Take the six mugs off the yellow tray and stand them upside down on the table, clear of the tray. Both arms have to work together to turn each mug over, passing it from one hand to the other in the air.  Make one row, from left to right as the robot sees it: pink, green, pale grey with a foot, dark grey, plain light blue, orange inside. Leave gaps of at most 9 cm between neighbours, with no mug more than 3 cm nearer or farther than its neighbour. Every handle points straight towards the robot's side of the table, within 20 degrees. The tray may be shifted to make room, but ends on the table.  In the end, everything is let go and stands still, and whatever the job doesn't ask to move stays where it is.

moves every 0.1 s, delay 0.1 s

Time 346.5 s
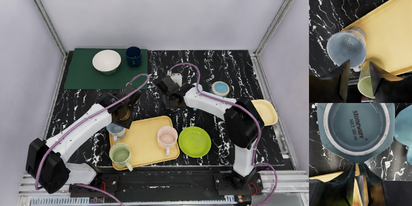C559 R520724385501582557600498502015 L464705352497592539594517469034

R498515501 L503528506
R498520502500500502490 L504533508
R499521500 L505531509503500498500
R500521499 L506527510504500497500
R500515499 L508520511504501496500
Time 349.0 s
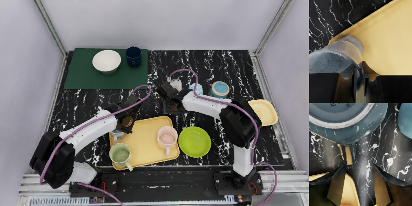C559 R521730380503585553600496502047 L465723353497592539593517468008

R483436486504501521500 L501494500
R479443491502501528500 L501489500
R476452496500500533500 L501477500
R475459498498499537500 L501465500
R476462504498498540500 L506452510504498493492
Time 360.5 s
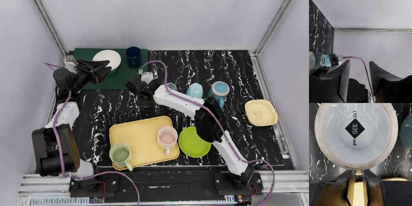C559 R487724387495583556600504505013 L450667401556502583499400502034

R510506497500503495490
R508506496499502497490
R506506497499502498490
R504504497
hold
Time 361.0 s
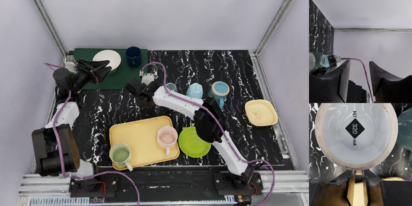C559 R489726387500582557600498503013 L450667401556502583499400502034

R498497500
R498498500
R498498500
R498498500
R499498501
R499498501
R499498501
R499498501
R499498501
R499503501
R499509501
R499516501
R499522501
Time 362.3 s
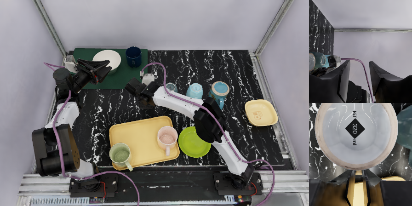C559 R490727386500582557600499502013 L450667401556502583500400502034

R499524500
R498522501
R498518502
R498515501
R499513500
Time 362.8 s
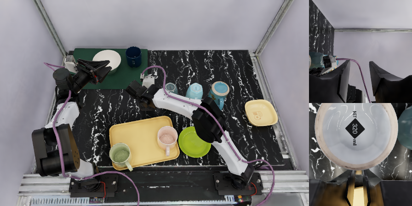C559 R489731387500582557600499502013 L450667401556502583500400502034

R500513499
R500513499499499499535
R500513499499499499535
R501512498498499499532
R504514495496499498500
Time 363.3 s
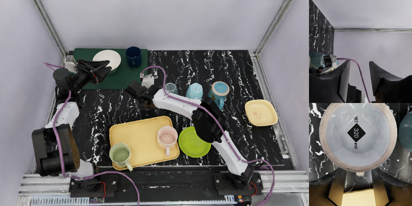C559 R488730388498580560600501501046 L450667401556502583500400502034

R505513494496499497500
R504511494496499498500
R503507495497499498500
R502496492
R500487489
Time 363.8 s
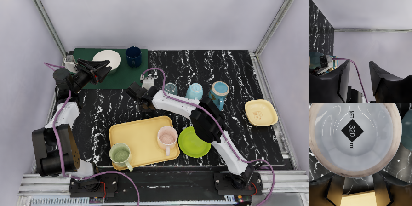C559 R489734387500581559600499501047 L450667401556502583500400502034

R500475482
R499462476
R500448471499500502500
R501434469500502505500
R508422461500505507488
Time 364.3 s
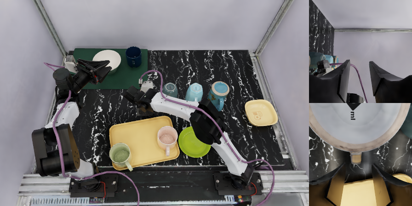C559 R490732380503584555600493504047 L450667401556502583500400502034

R515418454498507509488
R524423442495509509490
R532434433491510508500
R534460431487512504500
R531482433485513502500
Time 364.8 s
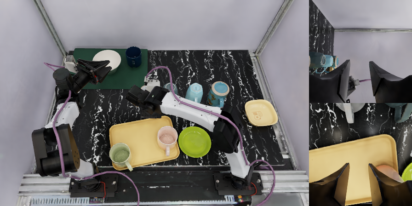C559 R495709363500586552600501498035 L450667401556502583500400502034

R526499444485513499500
R523507452486512498500
R516499469491509500500
R511492481495507502500
R506485490498504504500
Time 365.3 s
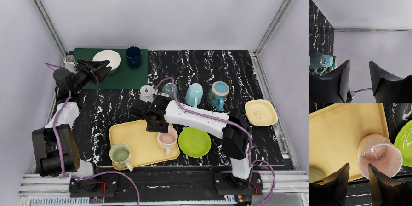C559 R502712346508592539599496488035 L450667401556502583500400502034

R505483493499503504500
R505483494500502503500
R505484494500502503500
R505486495
R503491496
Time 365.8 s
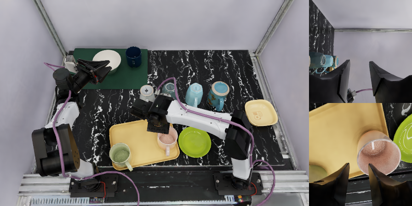C559 R503709345507592538599499485035 L450667401556502583500400502034

R502498497
R501503498
R500504499
R499504500
R499503501
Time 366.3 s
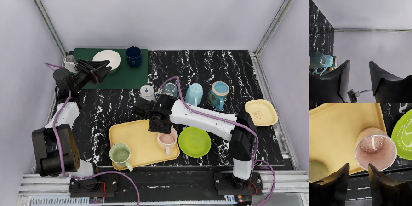C559 R504707344506592538599500484035 L450667401556502583500400502034

R499503501
R499503501
R499503501
R499503501
R499503501
R497511504 L500500500500500500513
R494520507 L500500500500500500513
R494531508 L500500500500500500510
R494538508
R495537508
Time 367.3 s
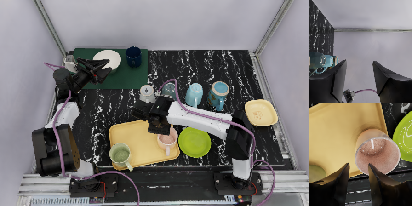C559 R504713344508593537599497484035 L450667401556501583500400502046

R494533508
R492525508502500503500
R492520508502500503500
R493512508502500503494 L503501499500502500500
R495507507502500503494 L506501497500504500500
